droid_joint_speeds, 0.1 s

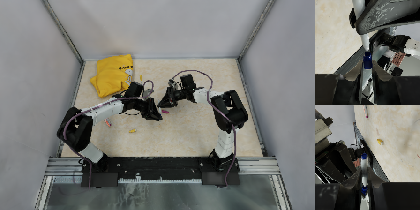R joints 23 107 61 -1 -59 48, 297 -7 128, -2 93 -36, -3 -36 -93, 8. L joints -34 92 55 -17 43 -49, 218 -3 135, -2 -81 -59, 2 -59 81, 12. Camera -164 -20 961, 48 3 -87, 0 -100 -3

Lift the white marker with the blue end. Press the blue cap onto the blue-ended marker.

[0.00, 0.00, 0.00, 0.00, 0.00, 0.00, 1.00, 0.00, 0.01, 0.00, 0.01, 0.00, 0.00, 1.00]
